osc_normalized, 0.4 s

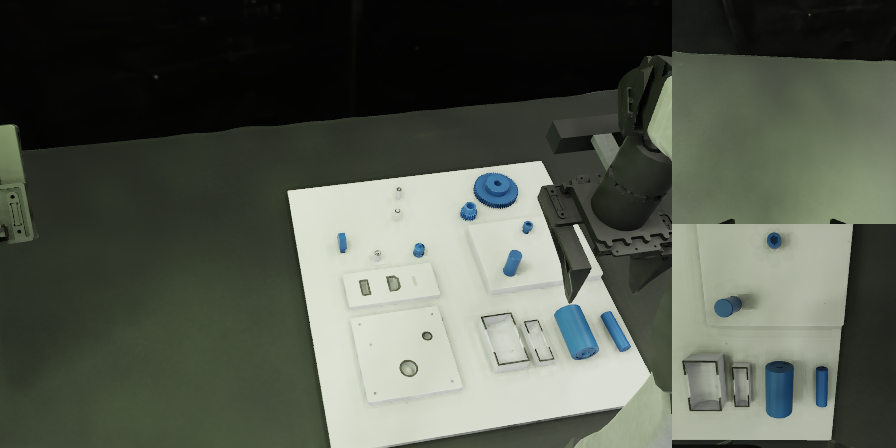R 219 -360 117, 7 0 -100, -3 -100 0, 73. L 332 253 215, 70 1 -72, 2 -100 0, 73. Camera -107 12 714, 61 -14 -78, -20 -98 2

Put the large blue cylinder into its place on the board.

[0.114, -0.032, -0.205, -0.037, -0.121, 0.000, -0.40, 0.000, 0.000, 0.000, 0.000, 0.000, 0.000, -0.97]
